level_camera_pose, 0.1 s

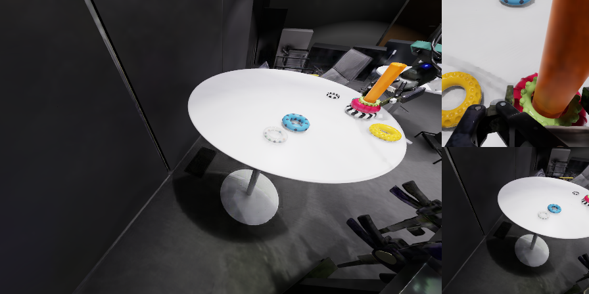R 602 258 513, -80 59 -12, -13 1 99, 76. Camera 328, 1 73 69, 100 -1 0
R650565378420559488487501599076

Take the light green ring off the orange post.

R650565380419558490488500599076
